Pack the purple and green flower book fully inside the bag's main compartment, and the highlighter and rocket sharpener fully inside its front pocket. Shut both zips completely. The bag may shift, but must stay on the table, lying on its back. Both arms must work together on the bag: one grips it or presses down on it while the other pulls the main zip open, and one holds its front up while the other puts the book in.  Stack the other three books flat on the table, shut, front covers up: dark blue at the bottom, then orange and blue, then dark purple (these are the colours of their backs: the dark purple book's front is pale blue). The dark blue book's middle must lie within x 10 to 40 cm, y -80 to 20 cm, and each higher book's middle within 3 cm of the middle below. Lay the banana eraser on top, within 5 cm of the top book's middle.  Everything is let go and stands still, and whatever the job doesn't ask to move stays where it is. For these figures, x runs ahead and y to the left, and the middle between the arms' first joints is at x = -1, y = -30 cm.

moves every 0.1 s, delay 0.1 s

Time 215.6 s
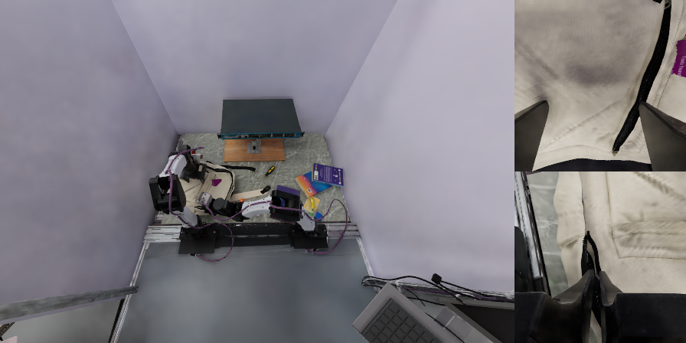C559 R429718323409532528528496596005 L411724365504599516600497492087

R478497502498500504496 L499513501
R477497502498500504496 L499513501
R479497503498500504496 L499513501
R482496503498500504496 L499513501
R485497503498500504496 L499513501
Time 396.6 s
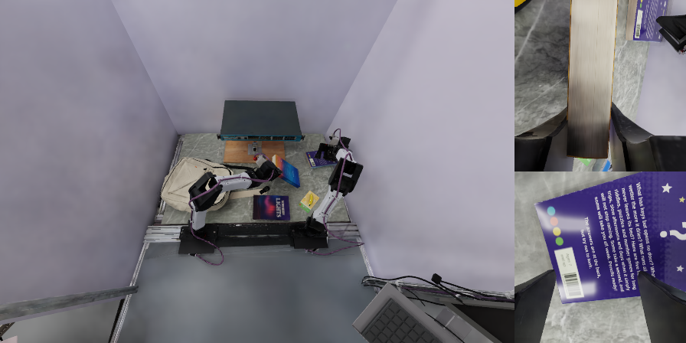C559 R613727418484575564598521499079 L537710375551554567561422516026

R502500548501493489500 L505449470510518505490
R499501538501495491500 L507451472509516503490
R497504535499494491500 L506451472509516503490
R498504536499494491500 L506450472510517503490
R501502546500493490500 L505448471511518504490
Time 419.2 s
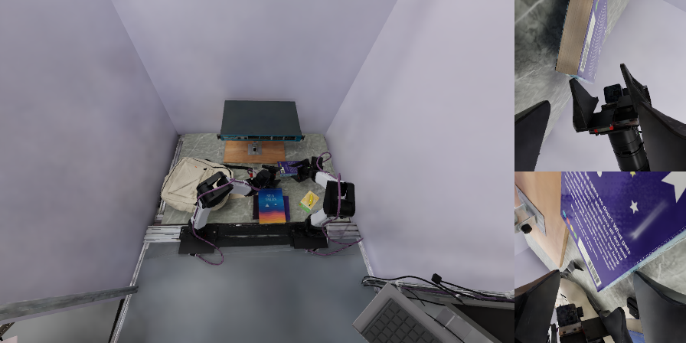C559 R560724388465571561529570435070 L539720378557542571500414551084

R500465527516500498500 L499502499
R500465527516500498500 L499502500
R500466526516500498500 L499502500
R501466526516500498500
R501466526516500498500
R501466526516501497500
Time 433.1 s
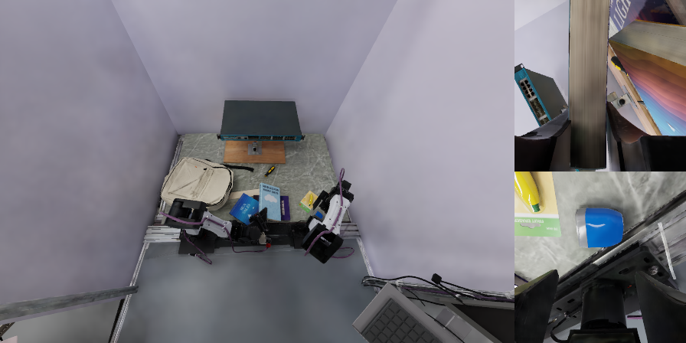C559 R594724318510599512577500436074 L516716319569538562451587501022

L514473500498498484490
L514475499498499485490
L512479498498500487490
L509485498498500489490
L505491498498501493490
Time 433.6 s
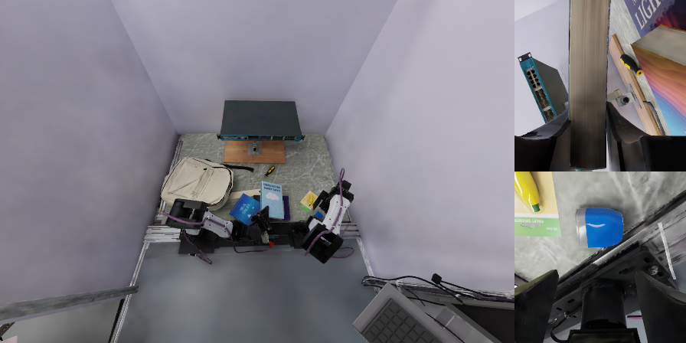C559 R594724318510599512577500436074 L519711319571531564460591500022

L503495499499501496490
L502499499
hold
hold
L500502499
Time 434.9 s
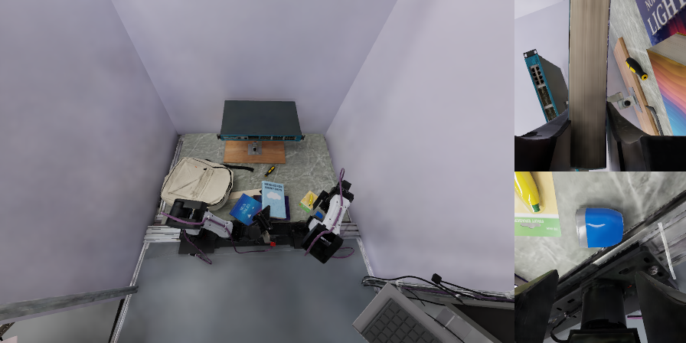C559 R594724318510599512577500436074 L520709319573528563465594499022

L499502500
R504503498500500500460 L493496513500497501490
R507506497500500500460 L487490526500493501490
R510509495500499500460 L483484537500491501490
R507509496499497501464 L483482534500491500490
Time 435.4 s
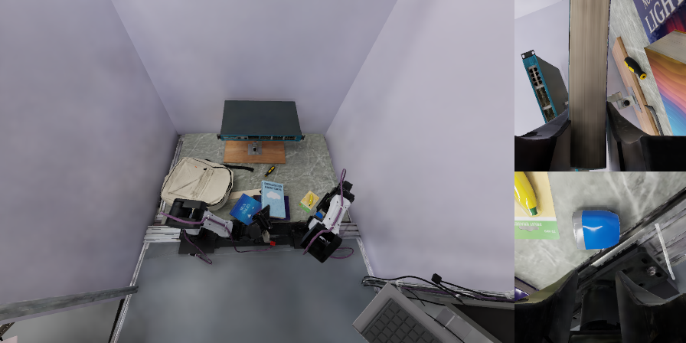C559 R595724318511599512575500434034 L519709321571529564463593499022

R506512494498496501468 L482480534500491499490
R505515493497496502486 L482482532500492500490
R506517491498496502500 L479481538500491500490
R503516492498496503500 L482482532501492500490
R503516492498496503500 L480483530501492500490
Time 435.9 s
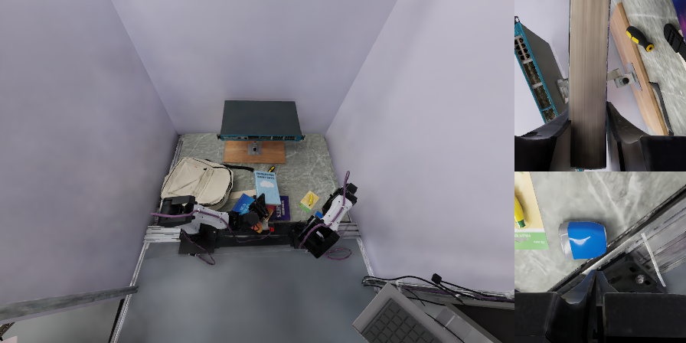C559 R600725317513598513574499433000 L512704335562529573464593493022

R504516493498495503500 L478485529501493500490
R505518491498496503500 L473485534500491500490
R502517492498496503500 L475486529501492499490
R502517493498496503500 L472489526501493499490
R502517493498496503500 L470494524500494500490
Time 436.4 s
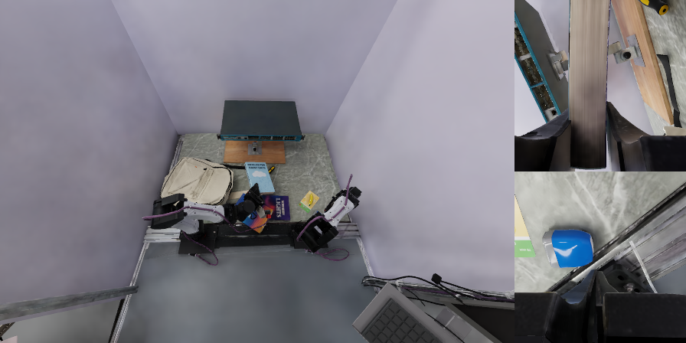C559 R603728316513598513574499433000 L503699347554528579466593490022

R504518492498496504500 L463498528500493501490
R501516492498496503500 L467500523500493502490
R498513495499496503500 L468502521500494502490
R495511496499496503500 L468503521500494502490
R493510496499496504500 L462503526500493501490
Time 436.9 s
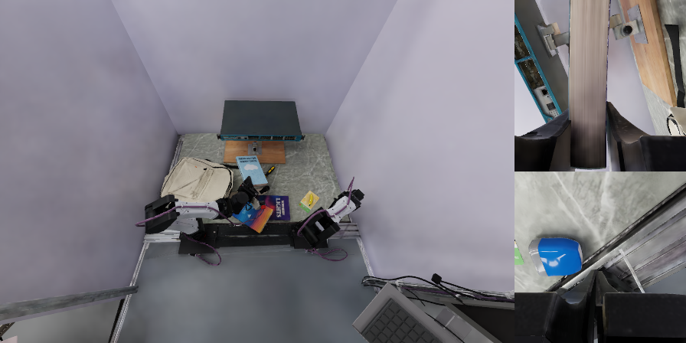C559 R607730315513598513575499434000 L493696356547528584468594487022

R492510496498497504500 L467501522500494501490
R492516496498497504500 L468500520500494500490
R492520496498498504500 L469500519500495500490
R495521498 L462501523500494501490
R498515500 L468501518500495501490
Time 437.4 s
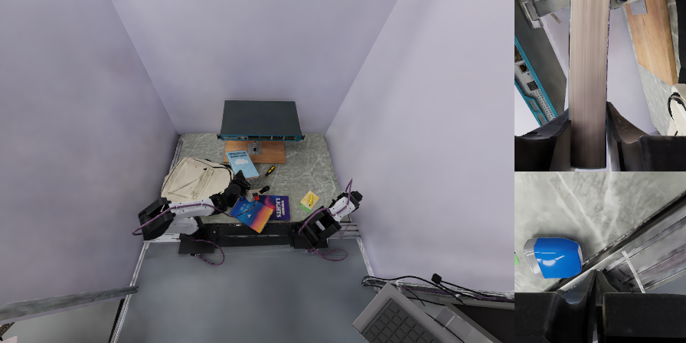C559 R605734313510599511576500435000 L480696366537528588469594483022

R500514502 L468501515500496501490
R500515502 L468501514500497500490
R500518501 L462501517500495500490
R499515501 L467501514500495500490
R500509501 L468500511500496500490
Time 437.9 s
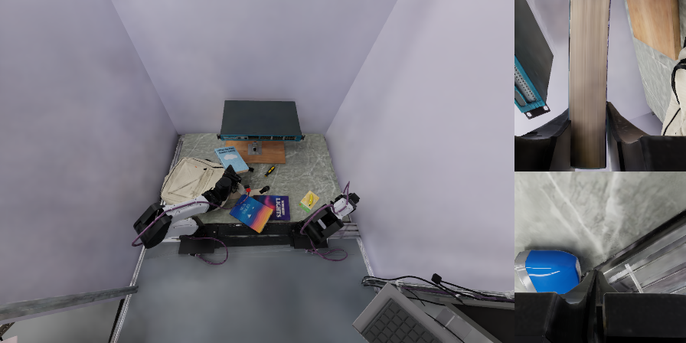C559 R604740313509599511576500435000 L465696374527529592470593479022

R501504502 L467501509500498500490
R499503501 L459501511501497500490
R498503500 L467501508501497500490
R494503501 L469501506501498500490
R492502503 L470500505501499500490
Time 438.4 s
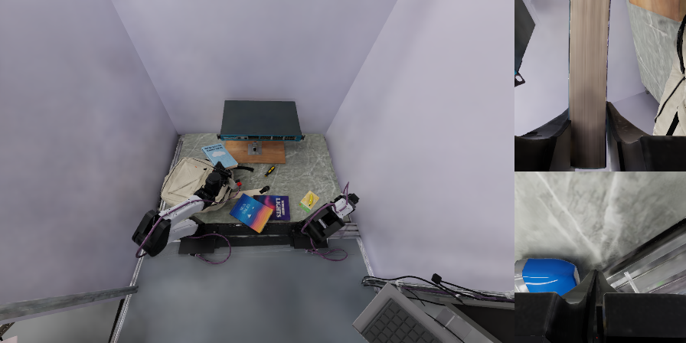C559 R605741314510599512576500435000 L450696379518530594472593476022

R490501505 L463500506501499499490
R492500505 L467499505
R492500504 L470499505502499499490
R492500504 L472500505501500500490
R491500505 L465500506502499499490
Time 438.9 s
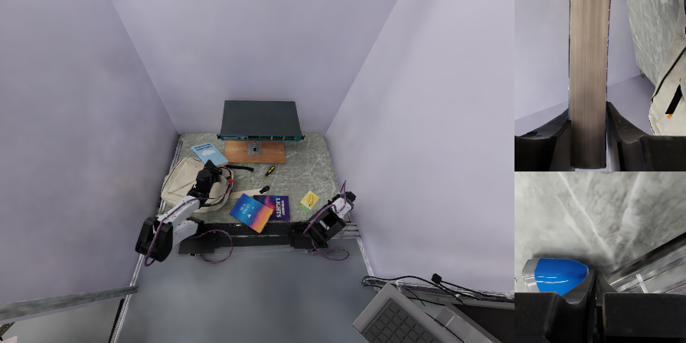C559 R603741316509599512578501438000 L436696382512530594474593473022

R493499503 L470498505
R493499503499503499500 L471497505503499500490
R493499503499504499500 L472497506503501500490
R491499504499503499500 L466496509503500500490
R493500501499504499500 L471496508503499500490
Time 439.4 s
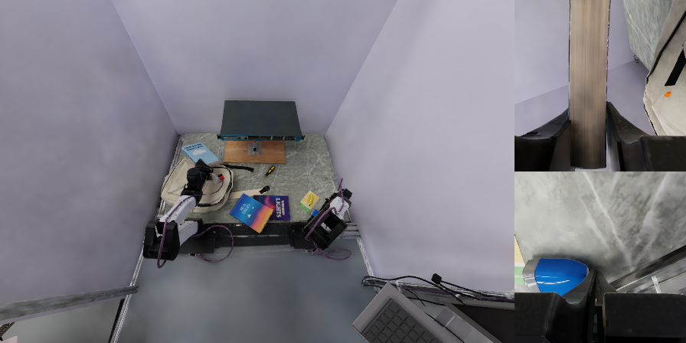C559 R600741319508599513579502438000 L421698383505532595476592470022

R496500499499504499500 L487491507505502500490
R498500497498504499500 L503484507507505500490
R499499497498503499500 L508481507508506500490
R500499497498502499500 L507481507508505500490
R501488495 L505481506508504500490
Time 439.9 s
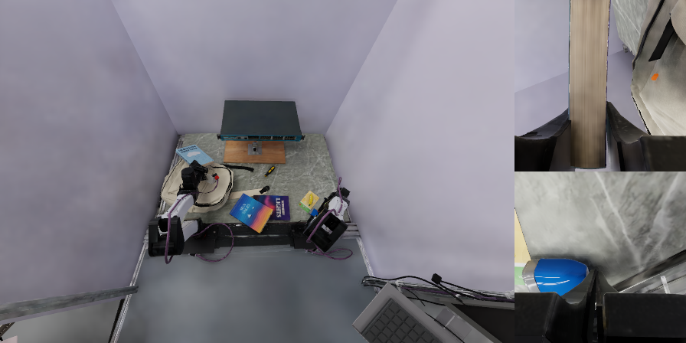C559 R599741319509599513578502437000 L414701384503536593478591466022

R502480495 L504481506508503500490
R503473495 L503482506508502500490
R506475499 L502484505506501500490
R505478498 L501489503504501500490
R503481496 L500493502
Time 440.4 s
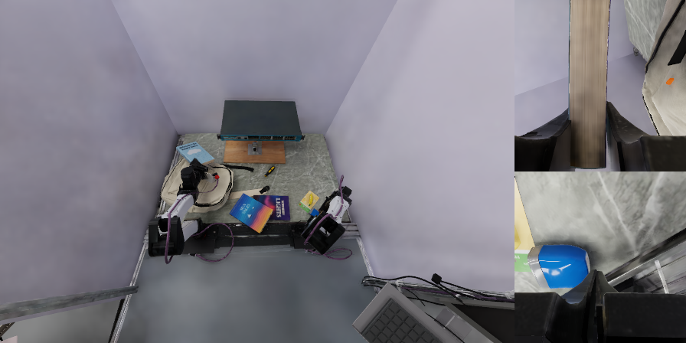C559 R599736319509599513577501436000 L415698385505530595477593472022

R504480496 L499496501
R506480498 L499497501
R506481499 L498498500
R505483499 L498499500
R504483499
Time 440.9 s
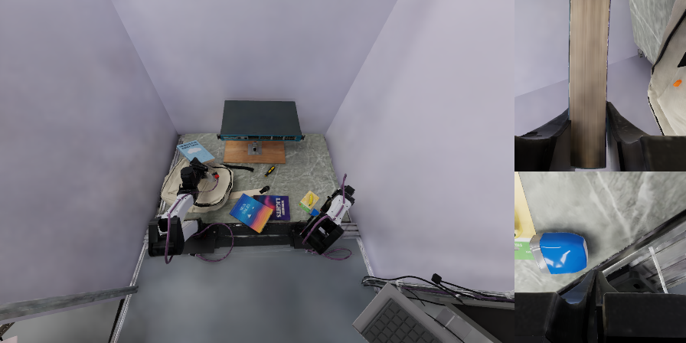C559 R599732318508599511576501435000 L416696385506529595477593473022

R505484499
R505486500
R505489500
R504491501
R504492501
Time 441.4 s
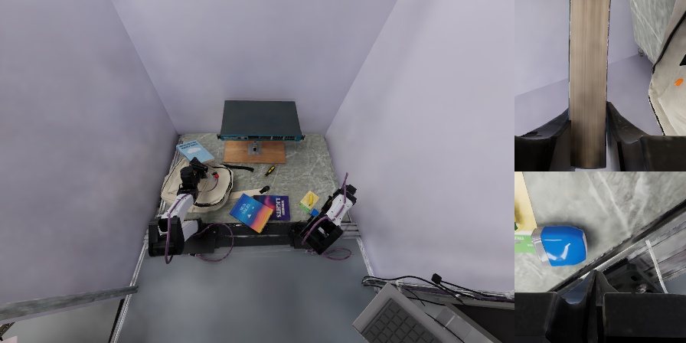C559 R599730317508599511576501435000 L415696385506529596477593473022

R505492501
R505491502
R505492502
R503495501
hold
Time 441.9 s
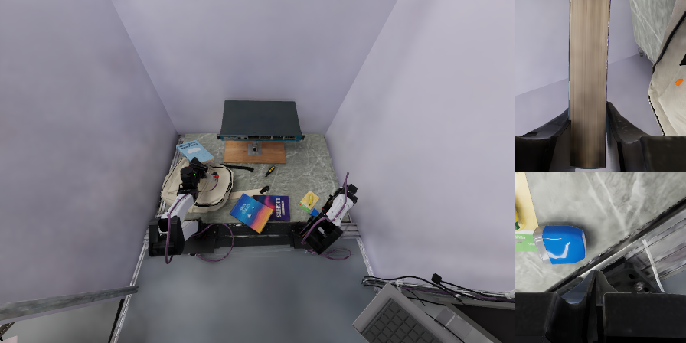C559 R600728318509599512577501436000 L415696385506529596477593473022

hold
hold
hold
hold
hold
hold
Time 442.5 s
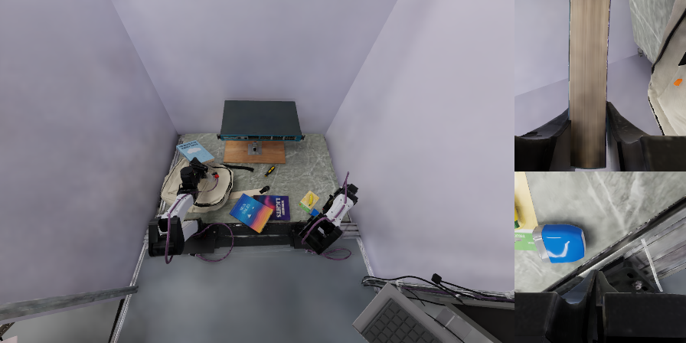C559 R600727318509599512577500436000 L415696385506529595477593473022

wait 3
R491497508501492500540
R482493516502484500540
R474489522502477499540
R470487525503476500540
R470487524502478500538
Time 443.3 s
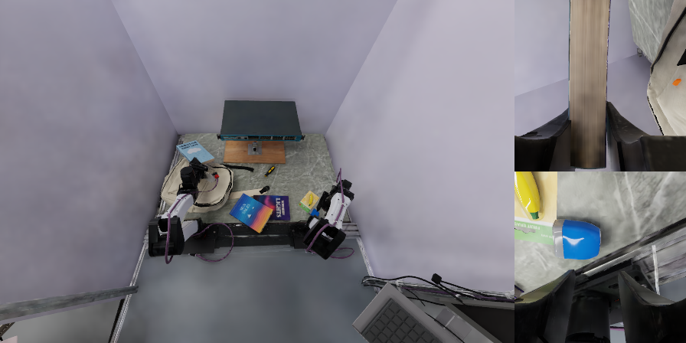C559 R595726322508599515588500452049 L415697385506529595477593473022

R470488523501479501524
R470488523501479501500
R470489523501479501500
R470490522501479500500
R469490521501478500500
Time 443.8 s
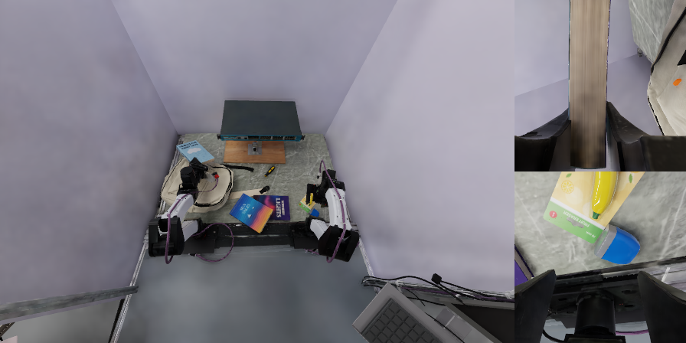C559 R584721331502598520599501485079 L415696385506529595477593473022

R469491520501478500500
R469491519501477500500
R468492517501477500500
R466492516501475500500
R464494513501474500500
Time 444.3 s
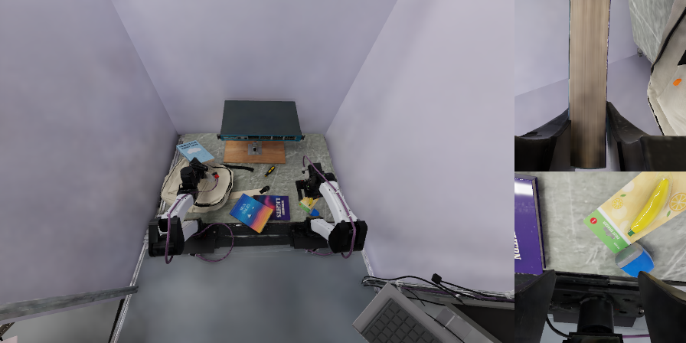C559 R572717338496598520599500517079 L415696385506529595477593473022

R463494511501473500500
R461496507501473500500
R460496506501473500500
R458497503501473501500
R457498501501473501500
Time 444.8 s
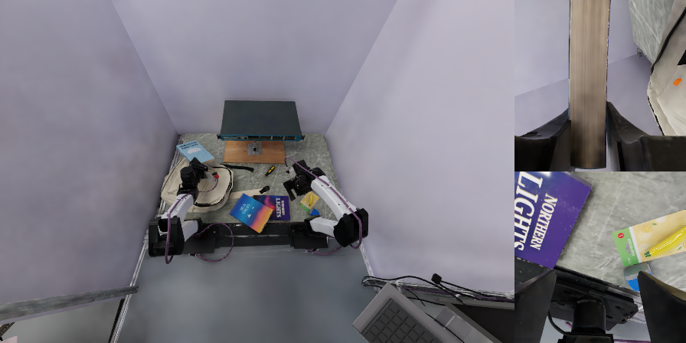C559 R559715340491598518587499550079 L415696385506529595477593473022

R456498499501473501500
R455498499500473501500
R454498499500473501500
R453499498500473502500
R453500495500472502500
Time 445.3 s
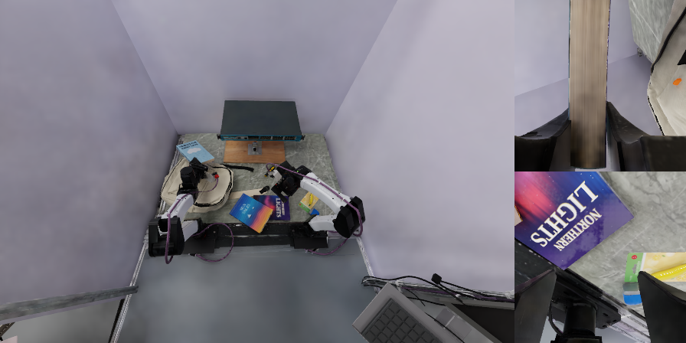C559 R544714339487598514565498576079 L415696385506529595477593473022

R453500493499472502500
R453501492499472502500
R453502491499472502500
R455503488499471501500
R455504487499471501500
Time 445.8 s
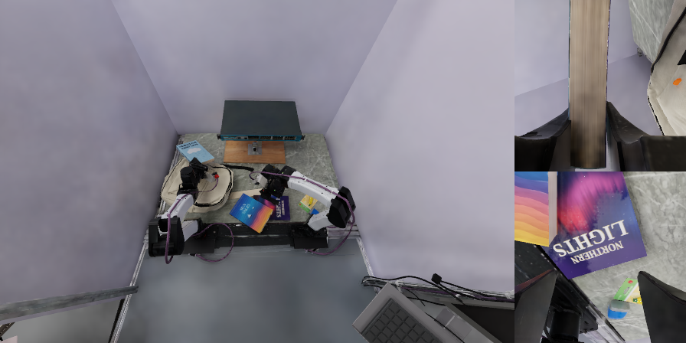C559 R528713336485599508536498593079 L415696385506529595477593473022

R455505485499471501500
R456507483499471501500
R457508480499471500500
R457508479499470500500
R458510477499470500500
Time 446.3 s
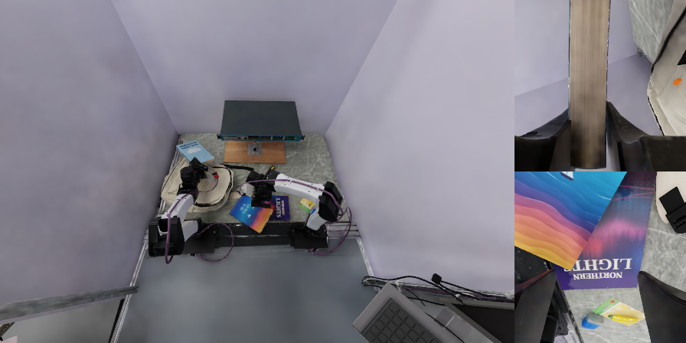C559 R513715331485599503501498600079 L415696385506529595477593473022

R460511475499471500500
R461512474499471499500
R460512473499471499500
R460513472498470499500
R463514471498470498500
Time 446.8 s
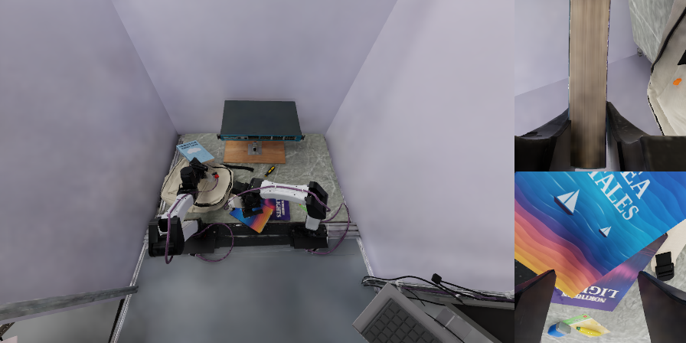C559 R499718323487599499467497594079 L415696385506529595477593473022

R465514470498470498500
R466514470498470497500
R469513471498472496500
R474513473498475496500
R481512476498479496500
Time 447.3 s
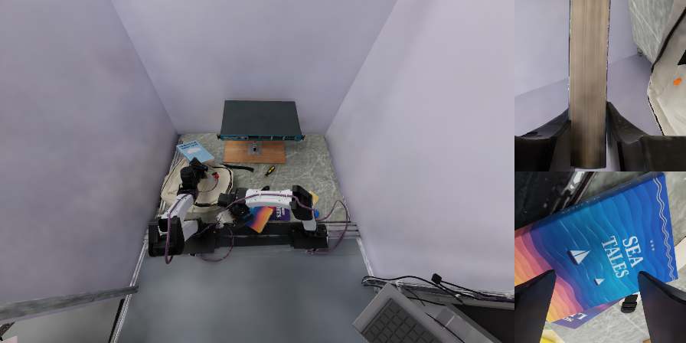C559 R484722314490599496437496577079 L415696385506529595477593473022

R491509481497485496500
R492507483497487496500
R493507484497488497500
R492508484497489497500
R494510483497489496500
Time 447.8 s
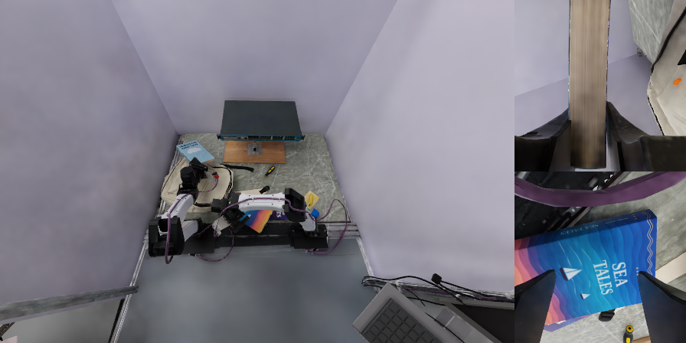C559 R479724311492600495425497566079 L415696385506529595477593473022

R494509483497490496500
R495509484497491496500
R496508484497491496500
R497508484497492497500
R499507486497494497500
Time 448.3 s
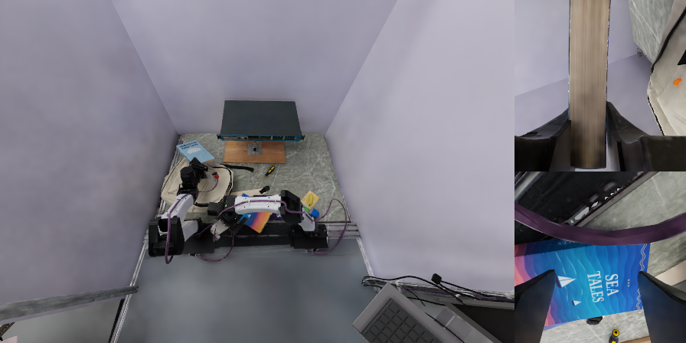C559 R476725309494600495419498559079 L415696385506529595477593473022

R501507487497495497500
R501507489497497497500
R501507489497497497500
R502507489497497497500
R502507489497497497500
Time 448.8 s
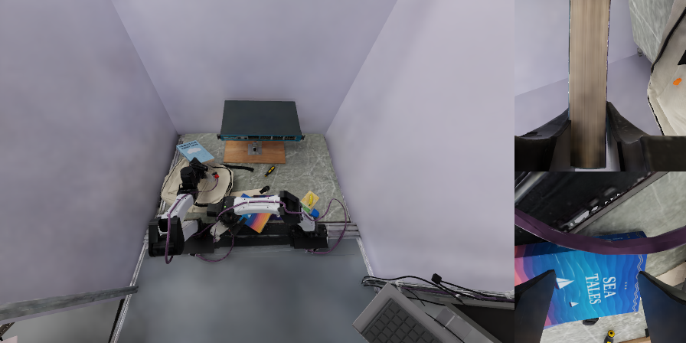C559 R475725308494600495418498557079 L415696385506529595477593473022

R502506490497498497500
R502504493498499498500
R501501497
hold
hold
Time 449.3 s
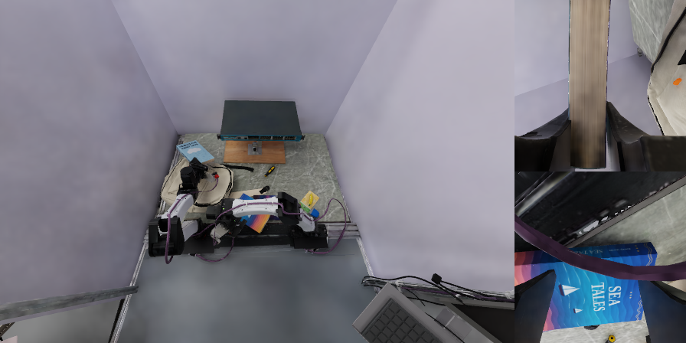C559 R476727305497600492416502555079 L415696385506529595477593473022

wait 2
R499507500
R499516500
R498524499
R499532499
R500536498
R499538498
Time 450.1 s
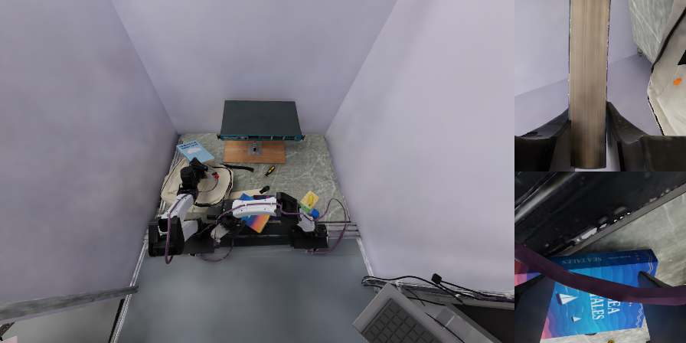C559 R475731305497600492416502555079 L415696385506529595477593473022

R499529498
R499519499
R503511504
R508508509
R511507514500504500500
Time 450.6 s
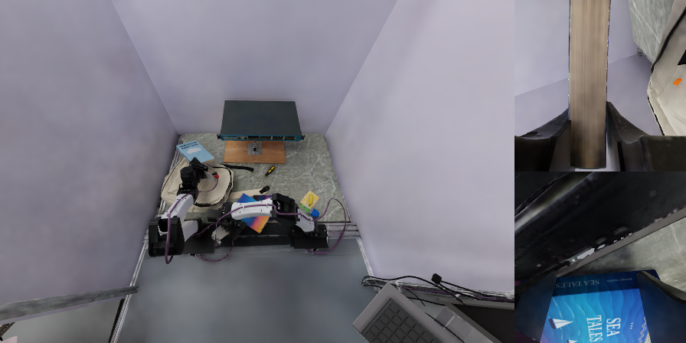C559 R475738305497600492416502554079 L415696385506529595477593473022

R511503519500507500500
R508497523500510502500
R508495525501513502500
R512494528502516501500
R516492530503518500500
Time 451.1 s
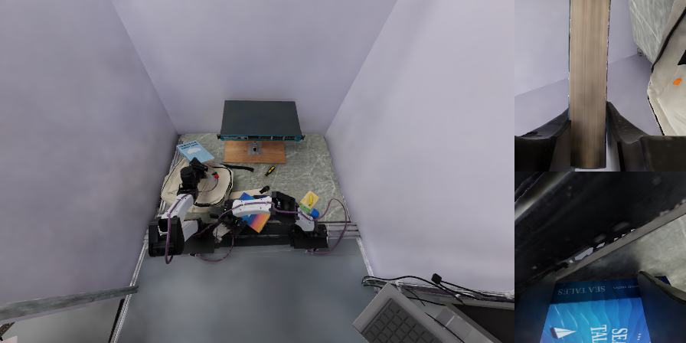C559 R476740308496599489419503559079 L415696385506529595477593473022

R521490533503520499500
R525489535504522499500
R527488535504523499500
R529488534504524498500
R531489533503525498500
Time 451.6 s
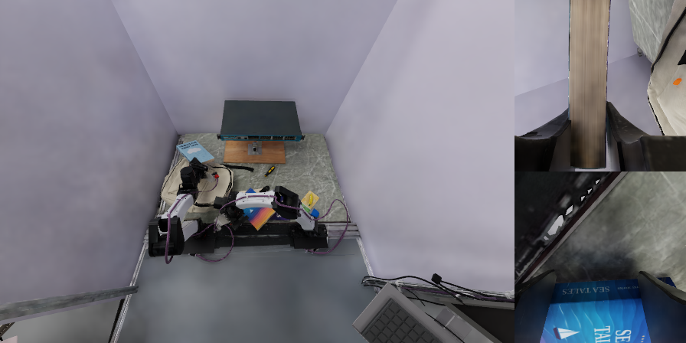C559 R479739317492599490433502574079 L415696385506529595477593473022

R533491533503526497500
R535492532503527497500
R534492530504527498500
R534492526504526498500
R533493524504525499500
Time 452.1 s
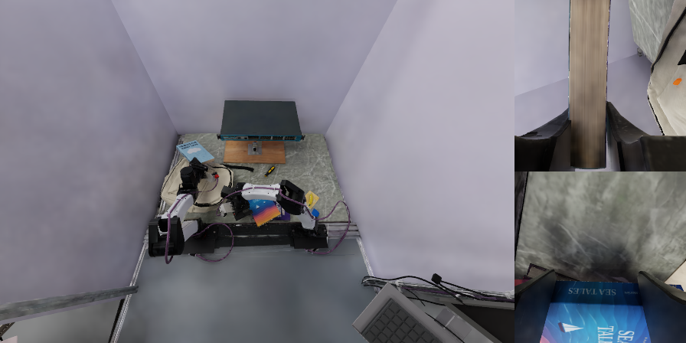C559 R487738327492599492455504589079 L415696385506529595477593473022

R532493522504524499500
R532494520503523499500
R532494520503523499500
R532495519503522498500
R526496514503517498500
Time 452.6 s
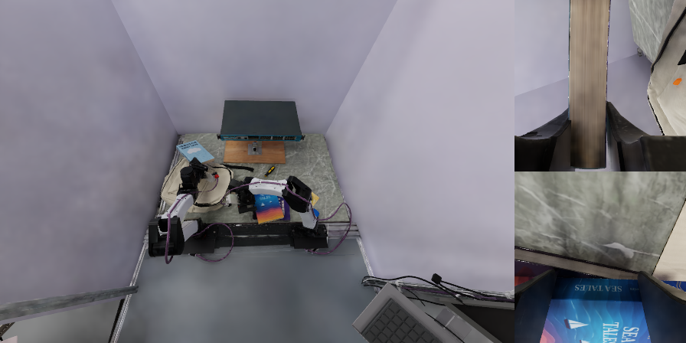C559 R496737333491599494478504597079 L415696385506529595477593473022

R520496509503512498500
R514497505503508498500
R512496504503506499500
R506489503503505499500
R500482503503505499500
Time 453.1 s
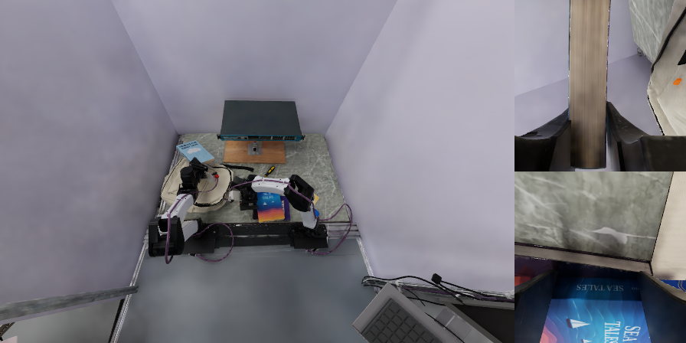C559 R498737335491599495486503599079 L415696385506529595477593473022

R500468502503504498500
R498455504503504499500
R501462503503503500500
R502474501
R504485500
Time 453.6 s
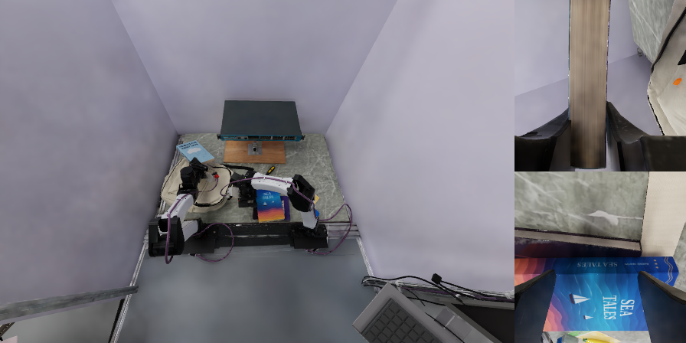C559 R498728337492600497490502599079 L415696385506529595477593473022

R502490501
R499491502
R498491503
R497492503502501502500
R496492503
